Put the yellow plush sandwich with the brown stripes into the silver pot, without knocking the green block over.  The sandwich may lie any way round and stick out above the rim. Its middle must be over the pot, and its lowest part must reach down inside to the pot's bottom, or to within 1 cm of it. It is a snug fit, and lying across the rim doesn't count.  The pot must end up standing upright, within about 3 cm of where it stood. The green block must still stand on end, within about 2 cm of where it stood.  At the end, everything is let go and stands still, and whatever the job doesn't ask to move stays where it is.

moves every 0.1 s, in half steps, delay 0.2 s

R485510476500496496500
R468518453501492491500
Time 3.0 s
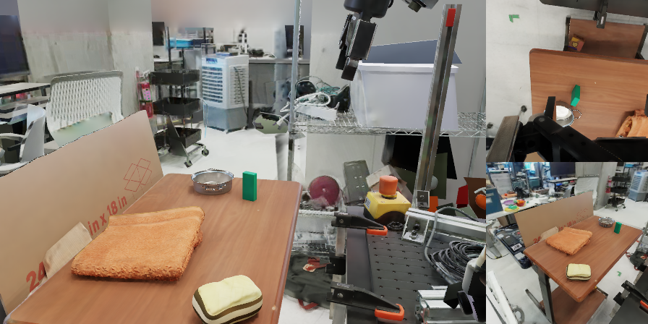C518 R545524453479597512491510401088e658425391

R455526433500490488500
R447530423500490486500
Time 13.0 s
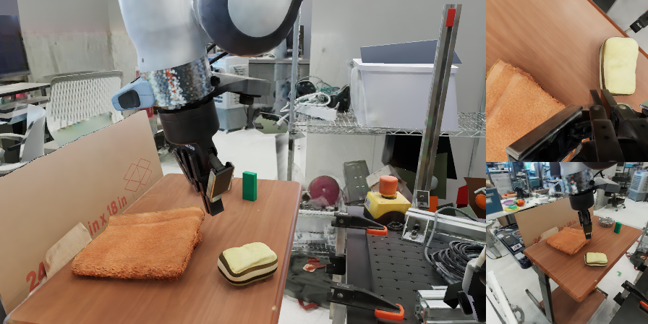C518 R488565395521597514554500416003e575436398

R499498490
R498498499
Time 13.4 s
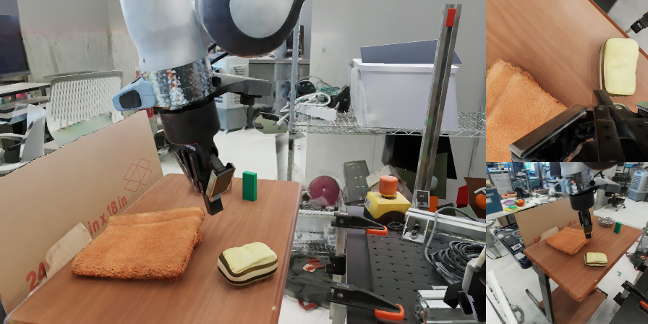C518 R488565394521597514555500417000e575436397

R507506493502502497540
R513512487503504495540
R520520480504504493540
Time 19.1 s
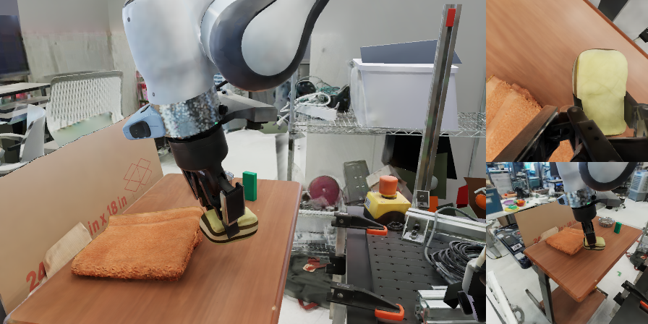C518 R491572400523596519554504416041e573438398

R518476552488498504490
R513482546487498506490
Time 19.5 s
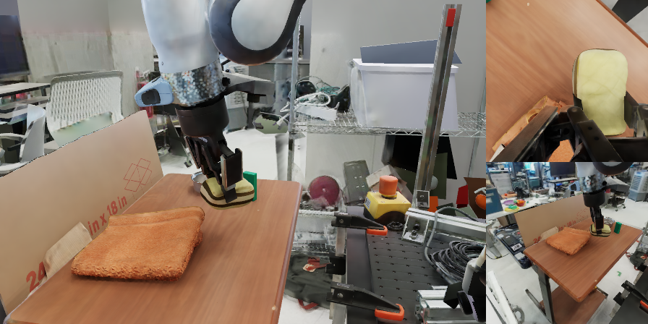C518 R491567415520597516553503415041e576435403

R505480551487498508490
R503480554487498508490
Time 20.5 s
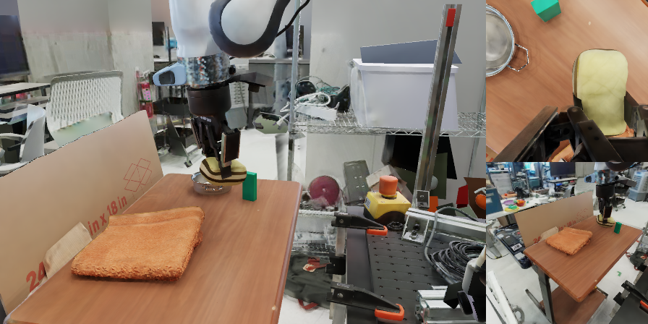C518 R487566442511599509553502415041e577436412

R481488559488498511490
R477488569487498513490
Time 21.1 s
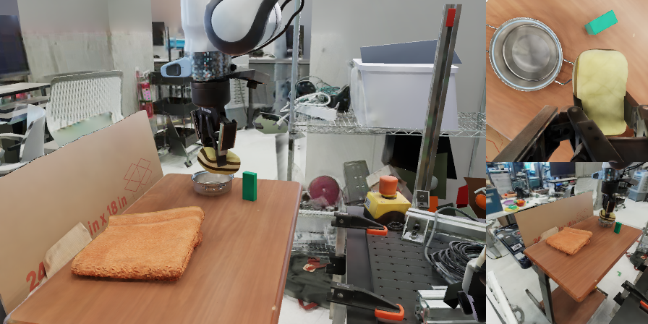C518 R484566459505600505553502415041e576439419

R480492554488498511490
R481494545489498510490
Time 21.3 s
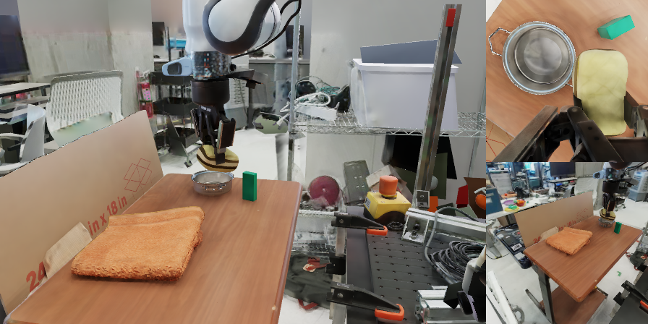C518 R483567465503600504553502415041e575441422

R480496535490498508490
R478494526490498508490
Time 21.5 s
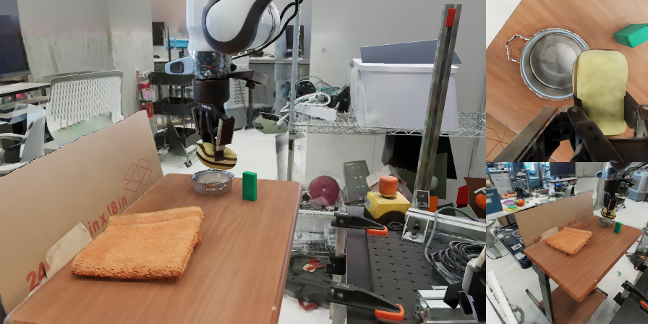C518 R482567471501600503552502415041e575442424

R481494521490496508490
R485492516490496508490
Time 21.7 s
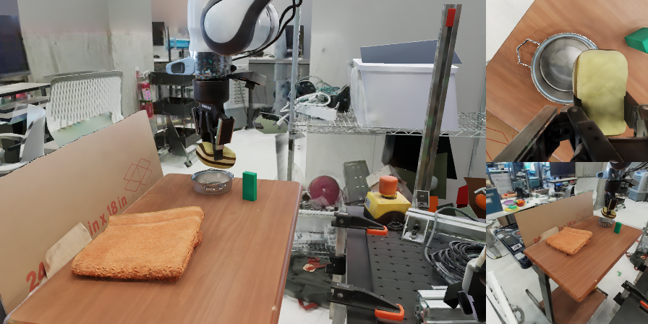C518 R481568473500600502552502415041e574443426

R485490512491498506490
R487488508491498506490
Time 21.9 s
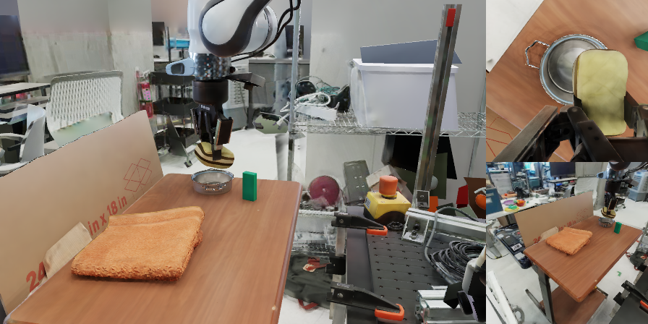C518 R481569476500600502553502415041e573445427

R488486504490498505490
R489486502490498505490
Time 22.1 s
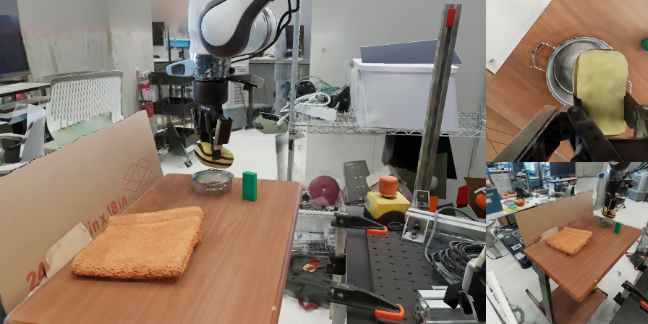C518 R480570478499600502553502415041e573446428

R491486503490498505490
R492486497490496505490
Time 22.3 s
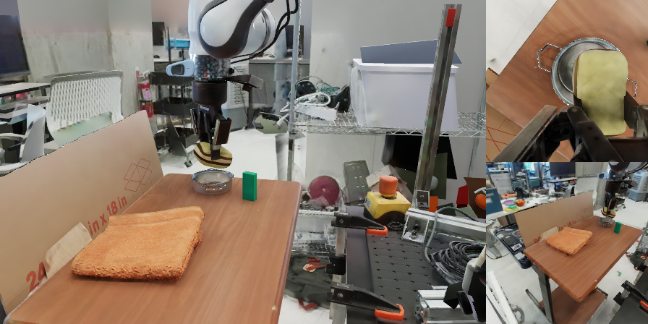C518 R479570479499600502553502415041e572447429

R494484491490496505490
R497482486491496503490
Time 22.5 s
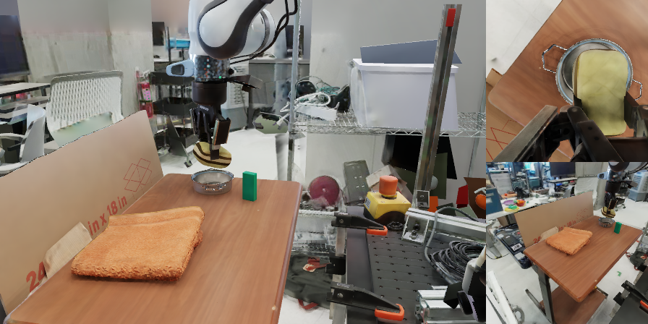C518 R479570481498600502552502415041e572448429

R496482483491498503490
R496480483491498503490
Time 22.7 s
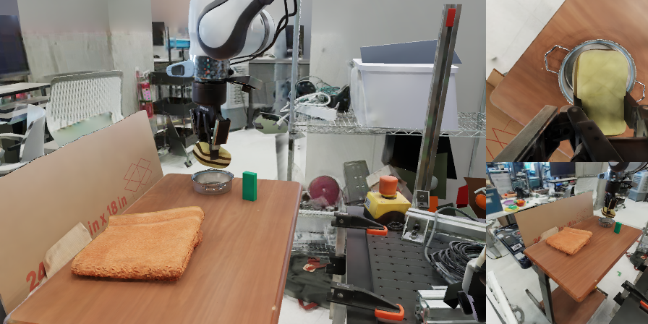C518 R479570482498600501553502415041e572448430

R498480484491498503490
R501482487492498502490
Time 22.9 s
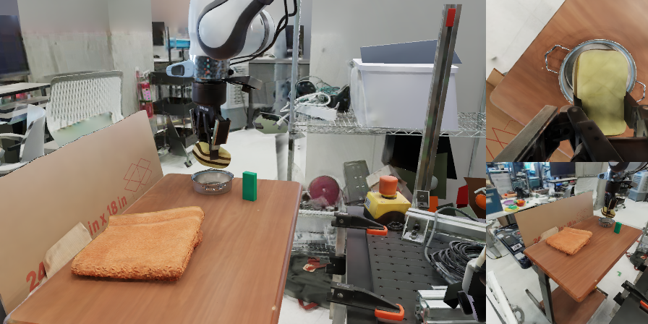C518 R479570481497600501553502415041e572448430

R507484490494498501490
R508488491
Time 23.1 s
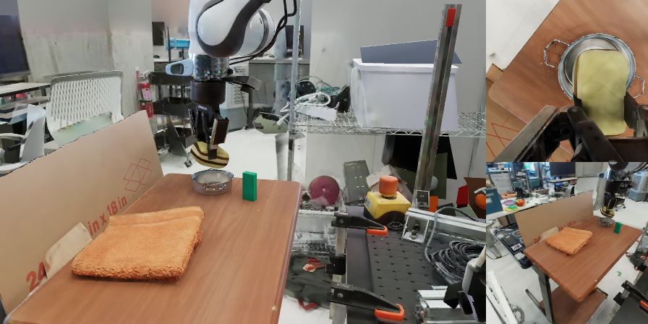C518 R478570481496600499553501415041e572448430

R509490494
R509494494
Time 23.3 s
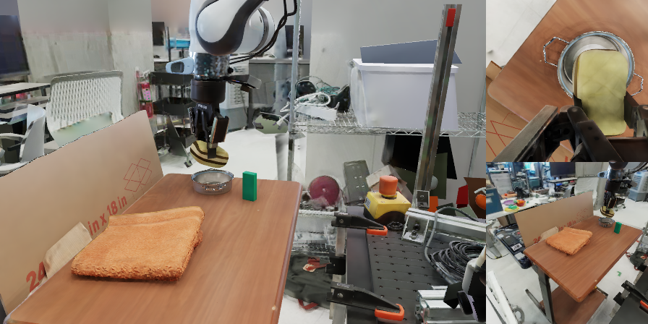C518 R477569480495600498554500416041e573448431

R508498495
R507502497
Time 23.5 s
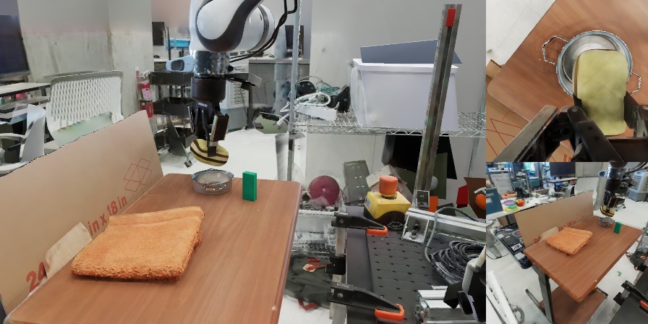C518 R478568480496600497554500416041e573447431

R507502497
R503502499
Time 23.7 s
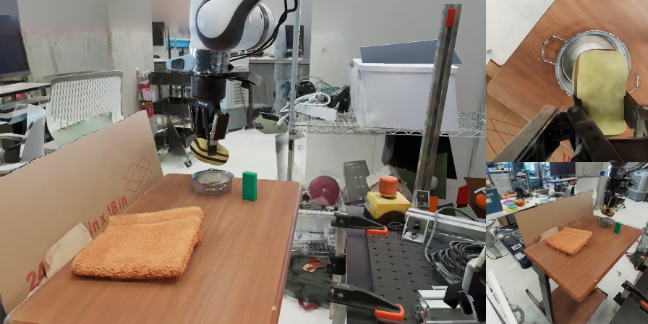C518 R478568480496600497554500416041e573447430

hold
hold
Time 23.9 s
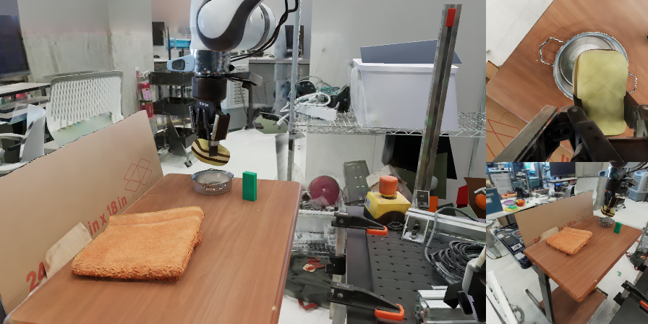C518 R479568479496600497554499416041e573447430

hold
hold
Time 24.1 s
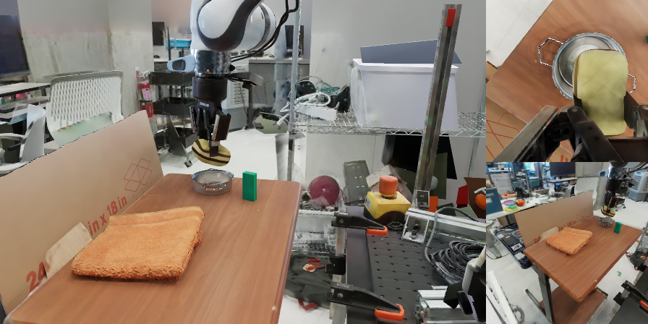C518 R479568479496600497554499416041e574447430

R496520502
R493538503
R493540503
R490548505
R486552507
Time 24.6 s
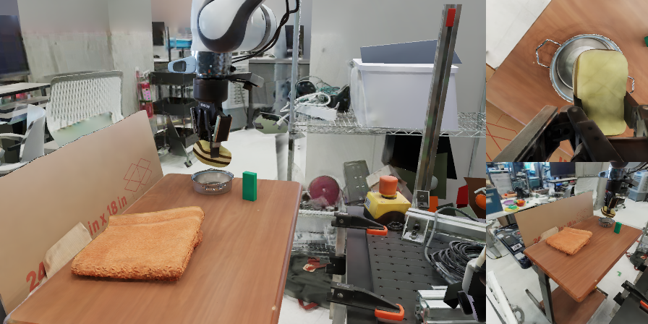C518 R479569479497600496554499416041e573447430

R485550509
R485544509
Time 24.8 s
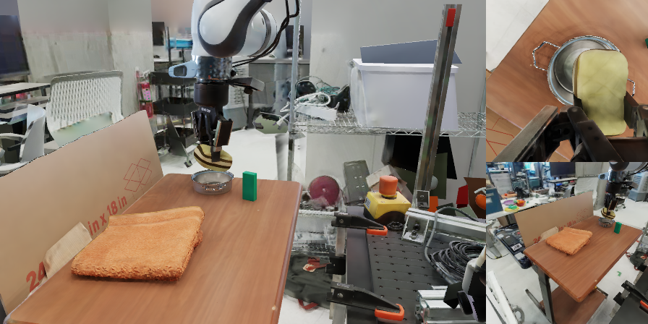C518 R480572479497600496554498416041e573448431

R485538509
R484534511
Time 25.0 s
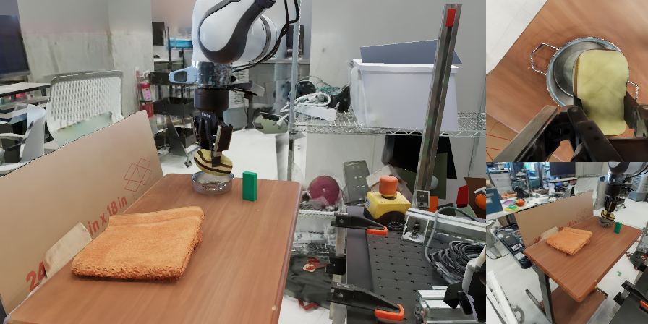C518 R480575478497600496554498416041e572449431

R482532510
R482530510
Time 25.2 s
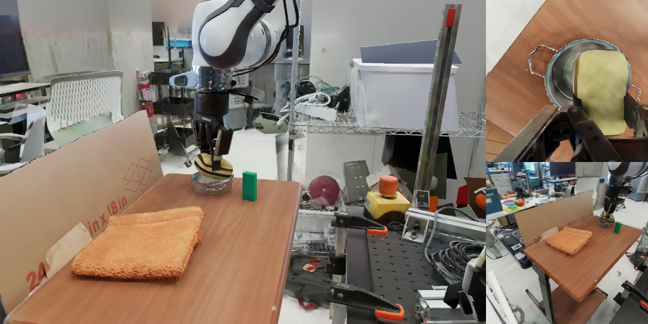C518 R480577478497600496554498416041e571450432

R482530510
R482530510
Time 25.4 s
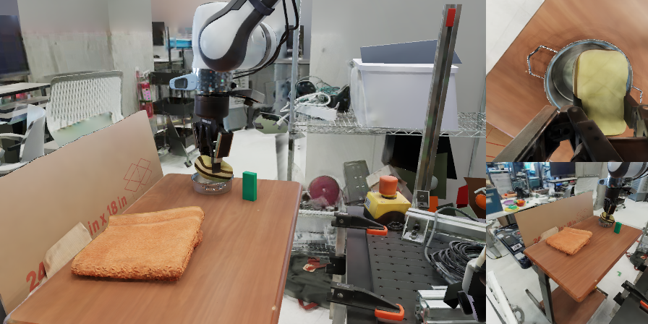C518 R480578478497600496554498416041e571451432

R482526510
R482522510
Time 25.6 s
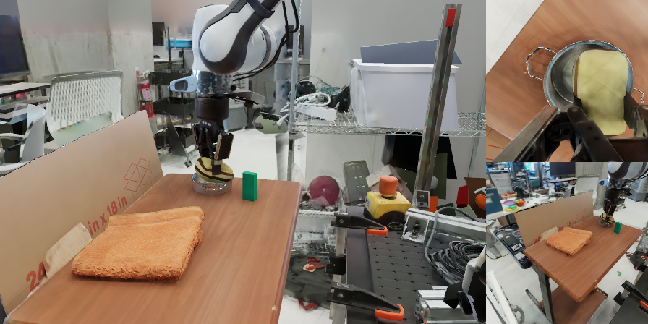C518 R480579478497600496554498416041e571451432

R481518511
R481516511
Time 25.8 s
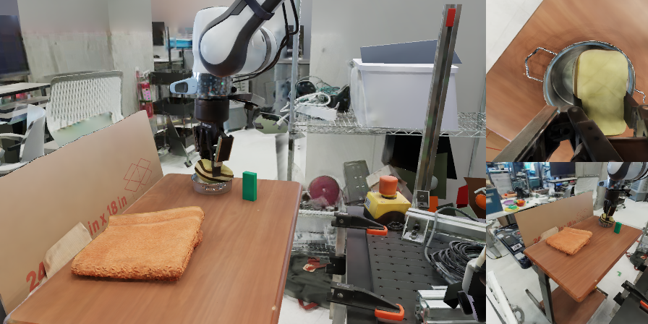C518 R480580478497600496554498416041e570451432

R484514511
R487510508
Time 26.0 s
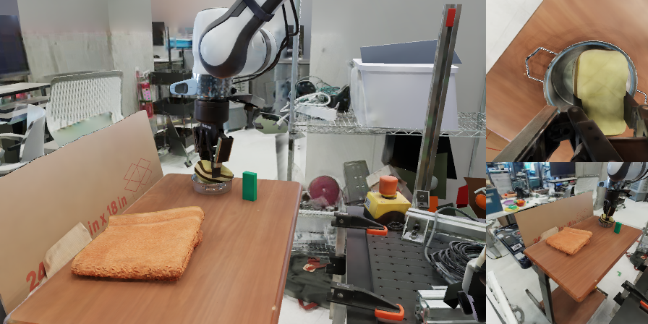C518 R479581479496600496554499416041e570452433

R491506506
R496502502
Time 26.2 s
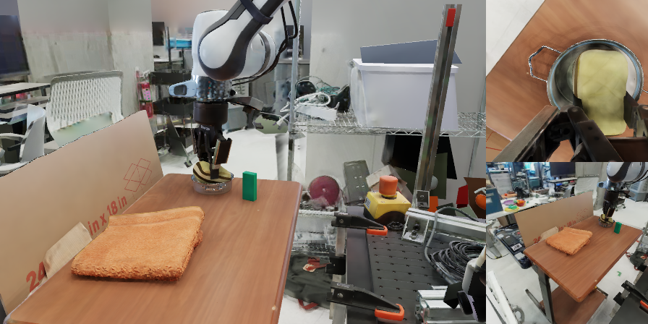C518 R478582479496600497554499416041e569453433

hold
hold
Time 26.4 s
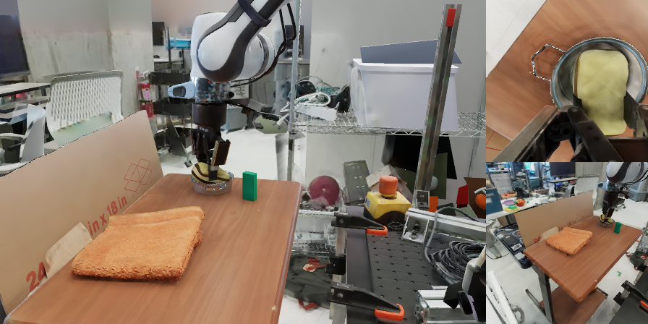C518 R477582480495600497554500416041e569454433

R504498500
R504498500
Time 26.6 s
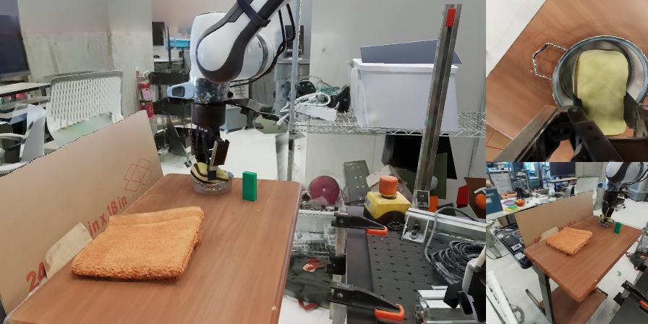C518 R477582479495600497554500416041e569454433

R504498500
R504498500
R504498500
R504498500
R504498500
R503498499
hold
R503498499501500498540
R503496499499500497540
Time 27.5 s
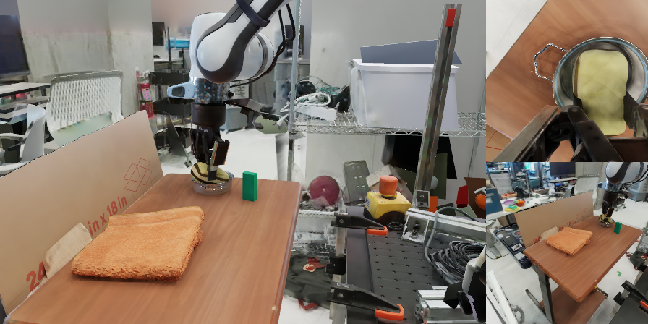C518 R477582480496600497554500416040e569454433

R503496499498500499540
R504496498498502499540
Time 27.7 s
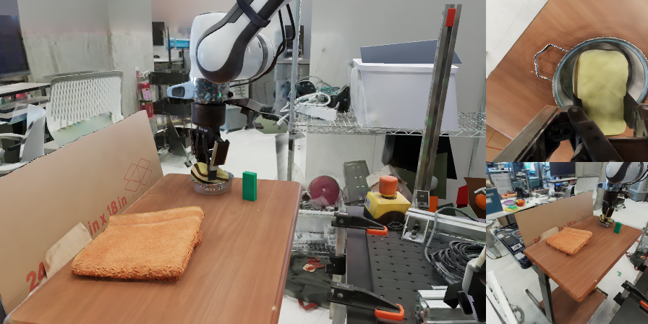C518 R477582480496600497554500416048e569454433

R503494499498502499531
R504492498498502499522
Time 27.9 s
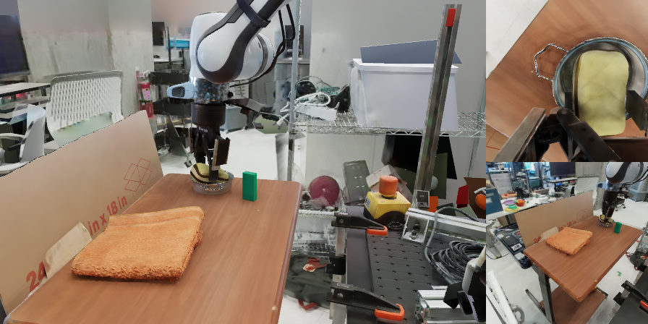C518 R477582480496600497554500416061e569454433

R502476497498502499513
R502460497
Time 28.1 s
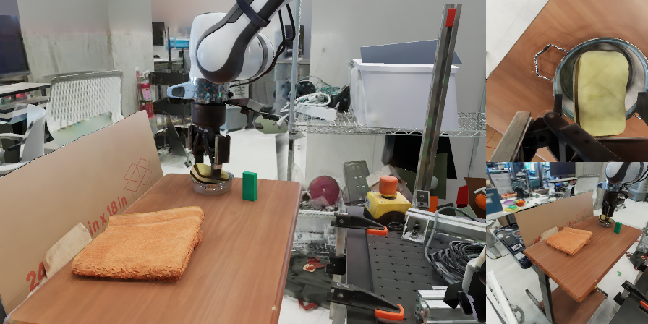C518 R477582480496600498554500416079e569454433

R505432496
R505408496
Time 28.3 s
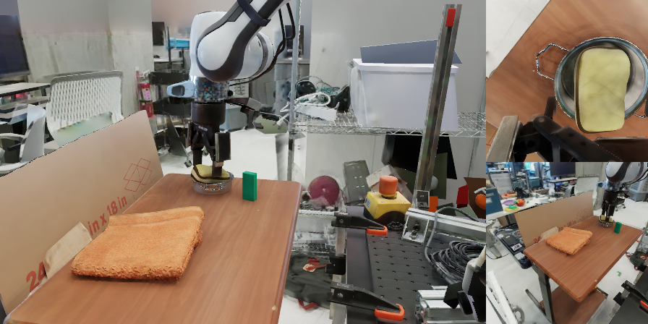C518 R477581480496600498554500416088e569453433

R506392494
R506386494
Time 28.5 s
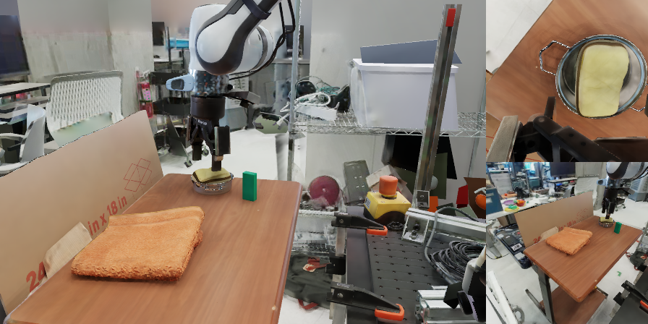C518 R477575480496600498554501416088e571451432

R507420493
R505456492
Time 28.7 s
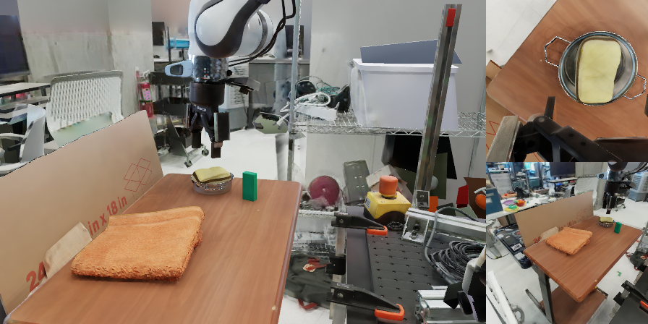C518 R477568481496600498554501416088e572448431

R505488492
R505506492
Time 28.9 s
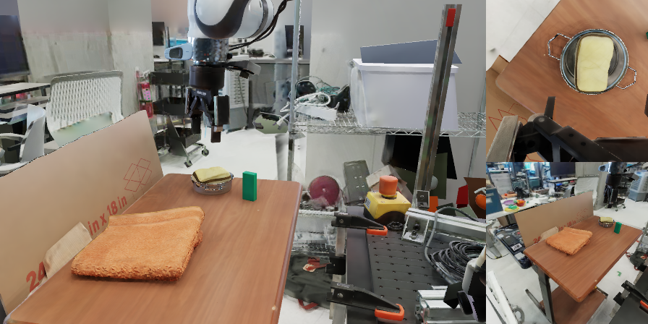C518 R477560481495600498554501416088e575445429

R505510492
R503508492
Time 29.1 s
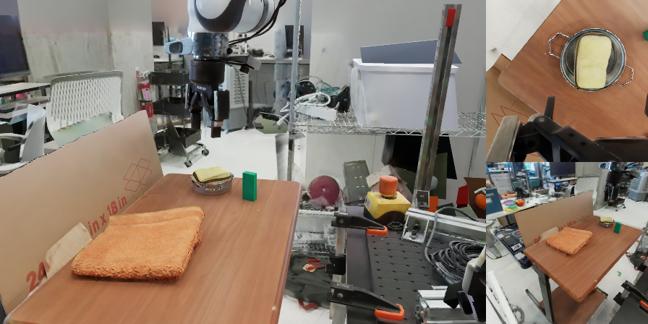C518 R477560481496600498554501416088e575444429

R502506494
R499504494
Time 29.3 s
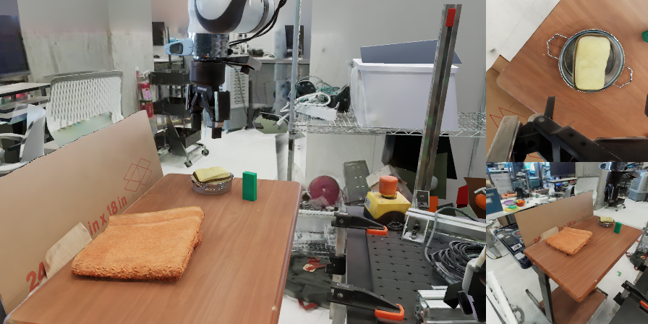C518 R478560480496600498554500416088e575444429

R498502496
R498502496
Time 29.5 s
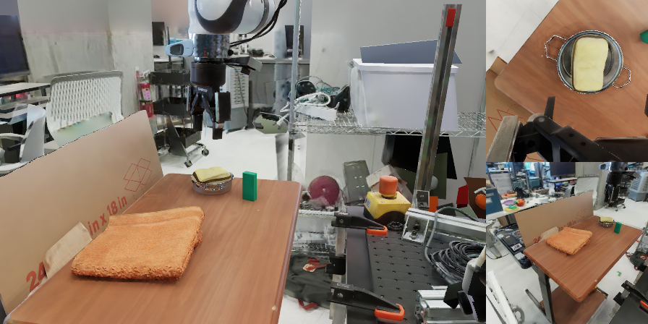C518 R478560480497600498554500416088e575444429

R497502498
hold
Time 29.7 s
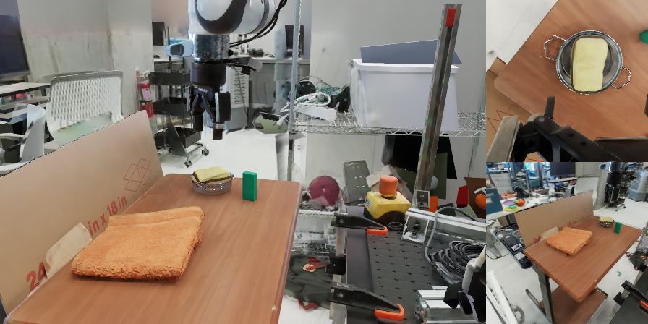C518 R478560480497600498553500415088e575444429

hold
hold
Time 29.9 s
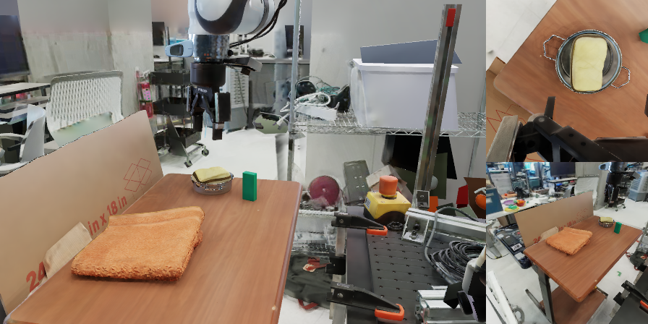C518 R478561480497600497553500415088e575444429

hold
hold
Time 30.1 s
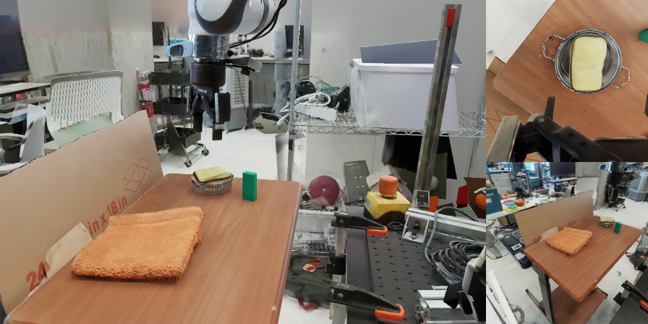C518 R478561479497600497553499415088e575444429

hold
hold
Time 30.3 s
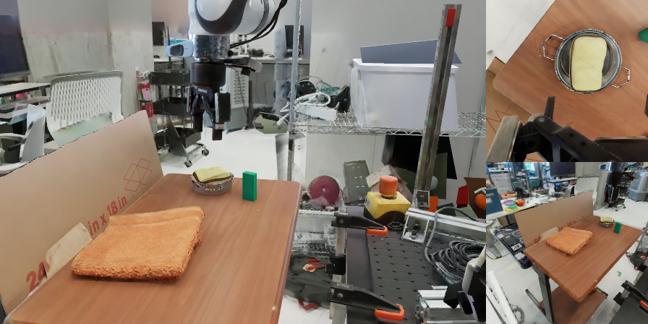C518 R478561480496600497553499415088e575444429

hold
hold
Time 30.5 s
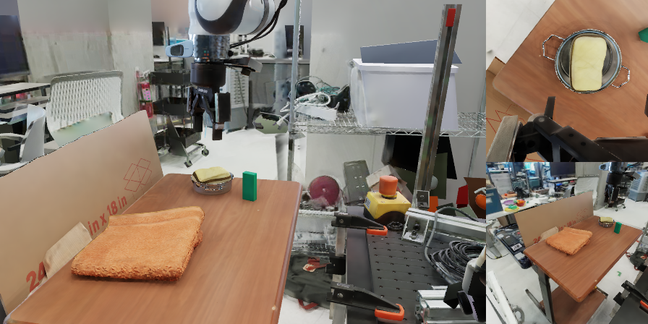C518 R478561480496600497553499415088e575444429

hold
hold
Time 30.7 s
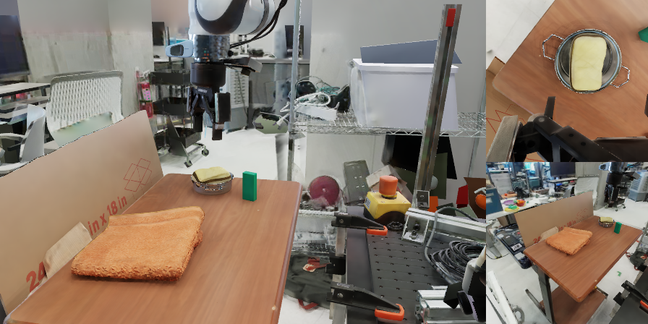C518 R478561479496600497553499415088e575444429

hold
hold
